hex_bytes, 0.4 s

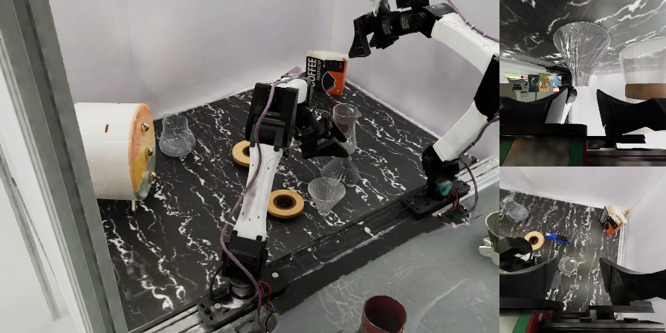R 311 626 1340, -60 47 65, 72 -3 69, 89. L 250 841 1161, 60 80 -3, 5 1 100, 60. Camera 938, 0 62 79, 100 0 0

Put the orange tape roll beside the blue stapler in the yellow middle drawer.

8008008008008008000009128B96DD7C5A609EB532
